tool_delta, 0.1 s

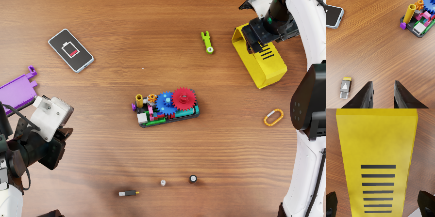R 263 807 437, 0 100 0, 91 0 42, 79. L -201 756 200, 35 77 54, 85 -1 -53, 19. Camera 906, 1 95 31, 100 -1 0

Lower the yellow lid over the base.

R499500510500499501501 L500500500500500500499
